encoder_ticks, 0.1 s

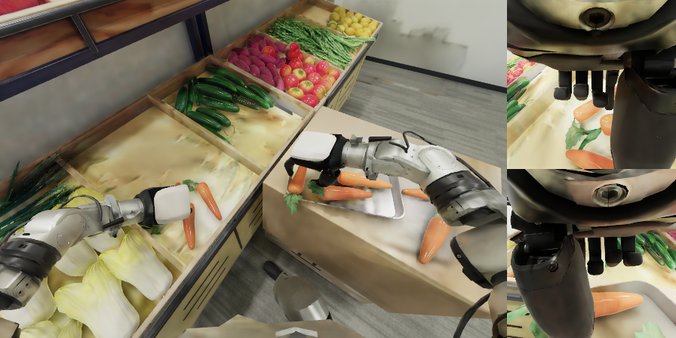R joints -50 -49 36 32 -47 -49 9, 357 -96 395, -1 19 -98, 44 88 17, 51, tips -28 78 186, -26 143 195, -32 92 126, -46 99 117, -68 102 119. L joints -17 66 -26 16 103 -37 33, 291 280 329, 5 25 -97, -24 94 23, 72, tips -66 -63 183, -69 -152 190, -57 -90 120, -69 -97 107, -91 -102 104. Camera 77 22 830, 58 3 -81, 0 -100 -4
1484,1492,2456,2411,1519,1486,2151,51,-28,78,186,-26,143,195,-32,92,126,-46,99,117,-68,102,119,1858,2798,1758,2231,3225,1630,2419,72,-66,-63,183,-69,-152,190,-57,-90,120,-69,-97,107,-91,-102,104

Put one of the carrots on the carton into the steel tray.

1565,1379,2395,2231,1597,1535,2227,59,-28,78,186,-26,142,195,-32,92,126,-46,99,117,-68,102,119,1858,2798,1758,2231,3225,1630,2419,69,-66,-62,183,-69,-152,190,-57,-90,120,-69,-97,107,-91,-102,104
